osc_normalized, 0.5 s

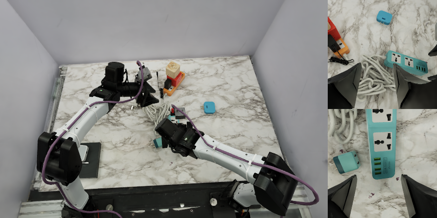R 255 -78 88, 56 2 -83, 2 -100 -1, 76. L 419 1 197, 17 -92 -34, -96 -24 17, 52. Camera -3 -21 889, 45 -1 -89, -6 -100 -1

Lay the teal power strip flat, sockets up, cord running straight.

[0.038, 0.008, -0.024, 0.004, -0.038, 0.007, -0.71, -0.001, 0.001, 0.001, 0.000, 0.000, 0.000, -0.19]
